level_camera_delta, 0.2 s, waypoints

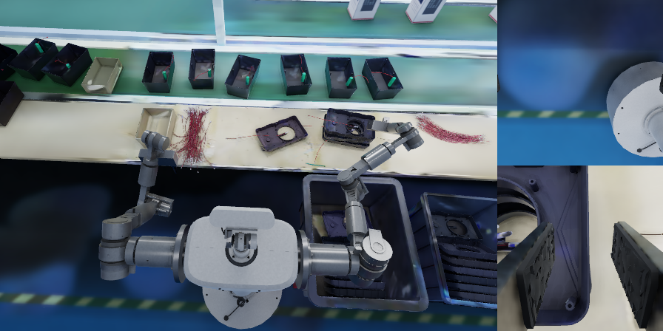R 690 1175 836, 12 82 56, 98 0 -22, 33. L -417 1300 648, 0 100 0, 100 0 -5, 94. Camera 1324, 1 89 46, 100 -1 0

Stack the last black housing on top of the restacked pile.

R501499500499500500499 L500500500500500500500
